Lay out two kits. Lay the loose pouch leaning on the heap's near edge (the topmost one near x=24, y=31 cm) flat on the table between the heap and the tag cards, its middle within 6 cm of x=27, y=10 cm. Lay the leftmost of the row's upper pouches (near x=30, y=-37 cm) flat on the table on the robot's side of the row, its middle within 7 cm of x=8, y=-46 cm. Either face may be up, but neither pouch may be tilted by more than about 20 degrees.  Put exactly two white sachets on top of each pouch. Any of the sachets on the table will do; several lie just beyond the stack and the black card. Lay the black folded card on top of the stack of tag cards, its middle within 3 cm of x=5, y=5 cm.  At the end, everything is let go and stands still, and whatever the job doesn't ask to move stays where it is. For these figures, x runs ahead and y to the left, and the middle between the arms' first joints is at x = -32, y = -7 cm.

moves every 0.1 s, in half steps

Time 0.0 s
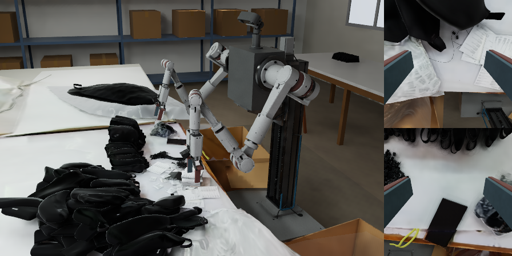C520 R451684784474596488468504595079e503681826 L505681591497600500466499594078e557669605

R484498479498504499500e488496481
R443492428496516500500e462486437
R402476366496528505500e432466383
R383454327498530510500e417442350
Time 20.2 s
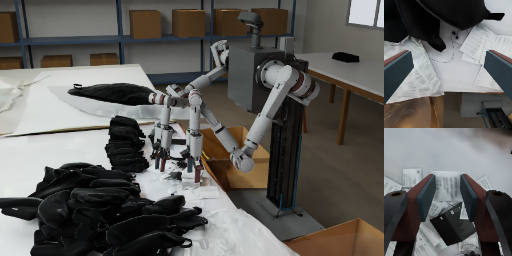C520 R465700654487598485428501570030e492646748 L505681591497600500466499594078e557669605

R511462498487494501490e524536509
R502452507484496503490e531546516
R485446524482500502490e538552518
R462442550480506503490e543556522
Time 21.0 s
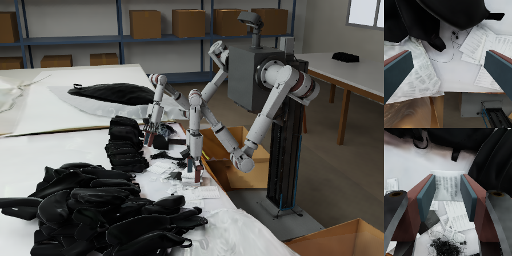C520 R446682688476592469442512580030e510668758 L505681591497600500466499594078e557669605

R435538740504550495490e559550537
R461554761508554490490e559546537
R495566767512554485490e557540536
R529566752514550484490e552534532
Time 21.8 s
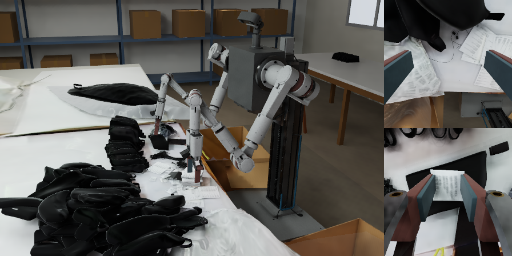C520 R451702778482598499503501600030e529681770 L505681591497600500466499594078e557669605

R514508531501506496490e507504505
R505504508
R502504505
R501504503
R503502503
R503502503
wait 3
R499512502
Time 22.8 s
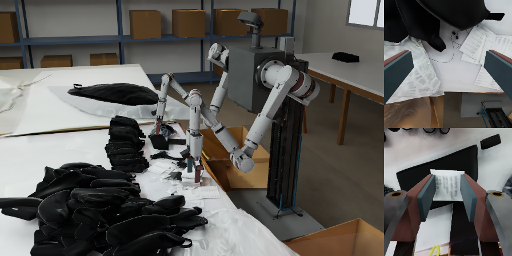C520 R452703780482598500504501600030e530682771 L505681591497600500466499594078e557669605

R500522500
R503522499e508520541
R502518501e501524554
R500512506502500501514
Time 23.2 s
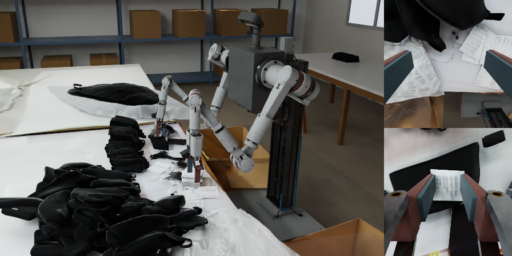C520 R452707781482598500504501600030e531685777 L505681591497600500466499594078e557669605

R500508504502502501508
R500504500500500500511e495510532
R500502500500500500505e489512541
R499488504502500501506
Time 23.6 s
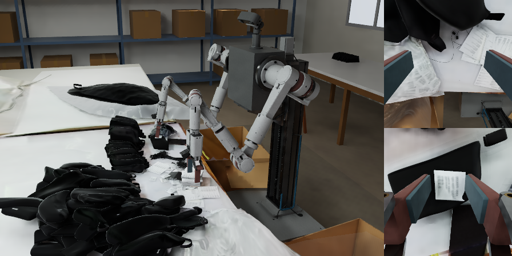C520 R452708781483598500505501600042e529686782 L505681591497600500466499594078e557669605

R499474502
R497442501500500500506
R496414500500500500505e420482515
R494446500e447490517
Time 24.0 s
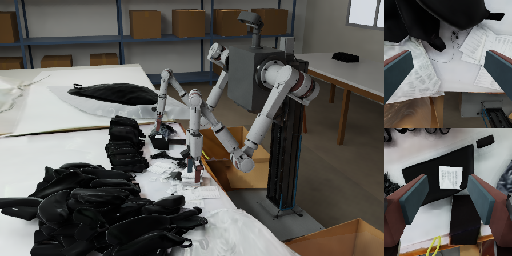C520 R452696781483599500504501600048e520684783 L505681591497600500466499594078e557669605

R492484504
hold
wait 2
R495500490500494500500e501500498
R485500460499478502500e495496492
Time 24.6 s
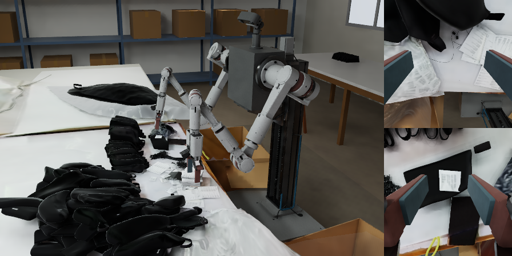C520 R451695779483598500501500600048e518683783 L505681591497600500466499594078e557669605

R476502421499458502500e487490483
R472502381500440500500e477484475
R473502347500426500500e471478468
R482502325499414502500e467474462
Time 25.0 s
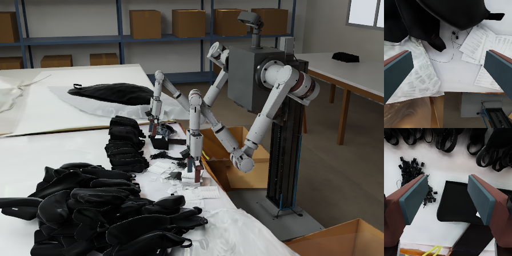C520 R446696751484598491452501588048e513680778 L505681591497600500466499594078e557669605

R497504311499406502500e466470460
R516508306502402501500e462464458
R534514310504402501500e461462456
R551522327504406500500e465460457
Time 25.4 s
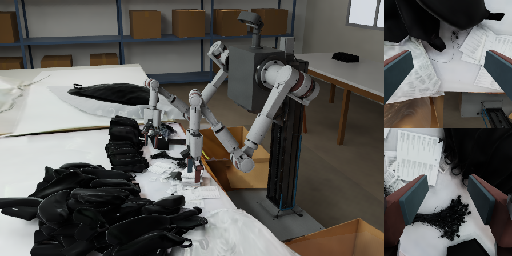C520 R450698709494598483405500531048e506672769 L505681591497600500466499594078e557669605

R562530350505410498500e466458460
R563534376506418496500e467458462
R559540403508428495500e470458465
R550540427508440496500e475462469
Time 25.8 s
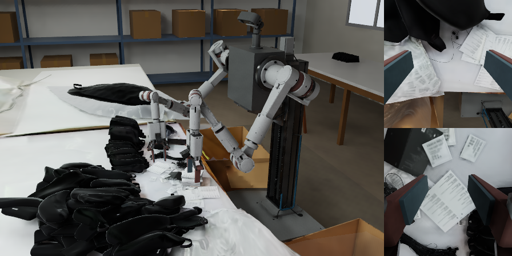C520 R464706684507599487404503471048e499664761 L505681591497600500466499594078e557669605

R540536449506452496500e479468475
R530530466506462496500e484472479
R518522479503474497500e488480485
R510512491503486499500e494490493
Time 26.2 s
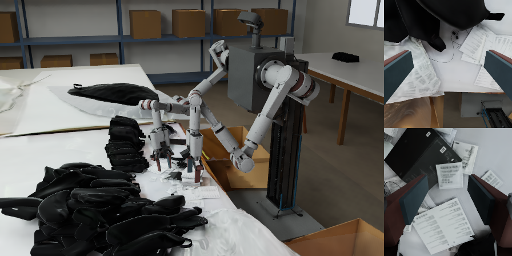C520 R470712677512599492414507449048e496659757 L505681591497600500466499594078e557669605

R503504497e497496497
hold
hold
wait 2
R499512497500494500500
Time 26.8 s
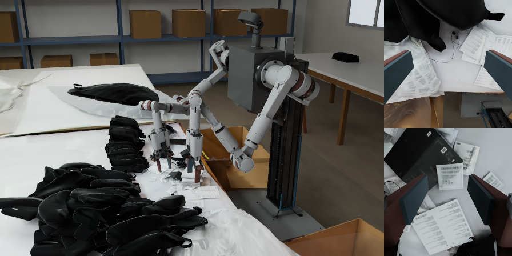C520 R470713677513599494416507447048e496658757 L505681591497600500466499594078e557669605

R500524494500488500500
R500526494500488500500
R501516496500492500500
R502516501
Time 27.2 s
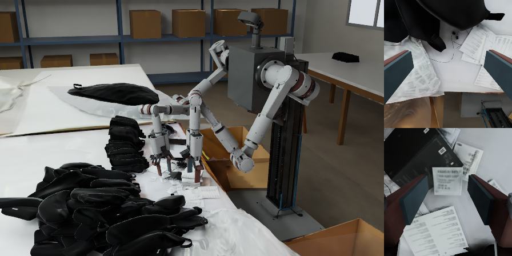C520 R470717675513599494420507440048e496658756 L505681591497600500466499594078e557669605

R503522499
R503520499
R502516501
R502510501500500500496
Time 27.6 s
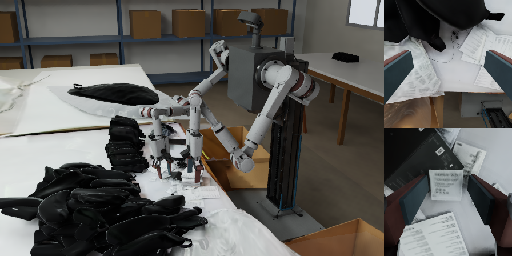C520 R470721675513599494420507440048e496659757 L505681591497600500466499594078e557669605

R503506499
R500500500500500500487e489496507
R499498502500500500488e487496506
R497498501500500500478
